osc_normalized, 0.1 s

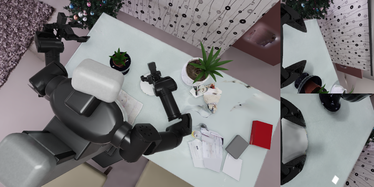R 444 -18 -1, 34 47 -82, 81 -59 0, 92. L 379 444 233, 75 -30 -59, -38 -92 -2, 92. Camera 52 -214 1199, 18 13 -97, 58 -82 0

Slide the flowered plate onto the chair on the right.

[-0.008, -0.012, 0.001, 0.000, 0.000, 0.000, -1.00, 0.000, 0.000, 0.000, 0.000, 0.000, 0.000, -1.00]
